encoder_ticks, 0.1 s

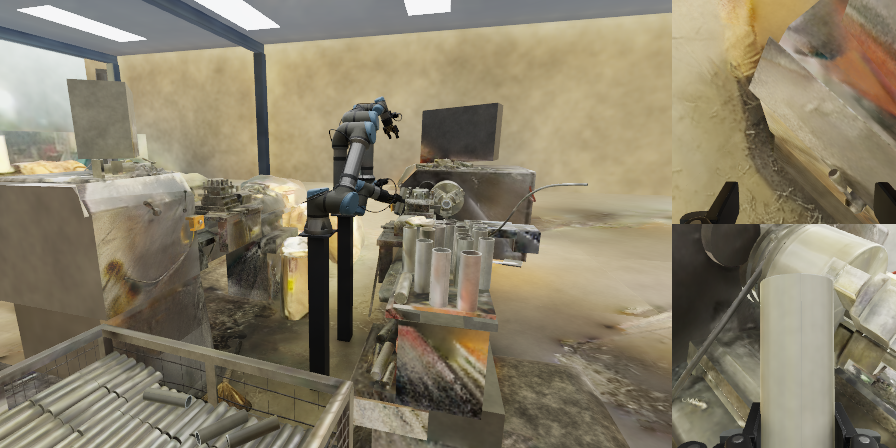R joints -10 -126 -145 64 51 -3, 382 129 1034, 75 57 -33, 66 -68 33, 45. L joints -1 -91 -75 -85 71 40, 235 838 1406, 36 31 -88, 70 -71 3, 87. Camera 615 -2063 1384, -27 94 -22, 96 28 0
1929,616,393,2778,2628,2018,45,2034,1015,1197,1081,2854,2504,87

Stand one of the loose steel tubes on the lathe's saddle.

1979,430,496,3073,2462,1954,4,2034,1015,1197,1081,2854,2504,88
